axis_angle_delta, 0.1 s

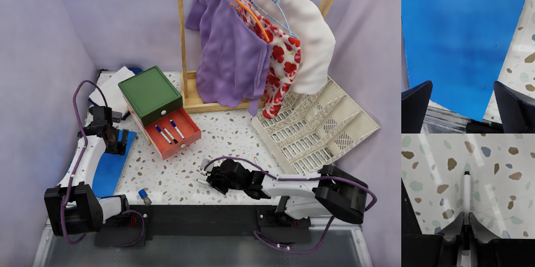R 125 -28 35, 26 71 -65, 94 -35 0, 8. L 236 380 109, 36 28 -89, 0 -95 -30, 86. Camera -167 11 968, 49 0 -87, 0 -100 0

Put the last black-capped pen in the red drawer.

right position: 2.2 0.6 7.0; rotation: 0.04 0.01 -1.00 5.6; gripper: 0.0
left position: 0.0 0.0 0.0; rotation: -0.72 0.68 -0.11 0.1; gripper: 8.7
